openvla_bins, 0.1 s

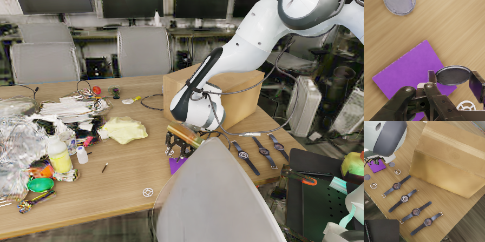R -35 148 947, -43 79 44, -84 -53 13, 41. Camera 700, 3 -83 -55

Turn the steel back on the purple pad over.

129 128 127 118 133 137 5
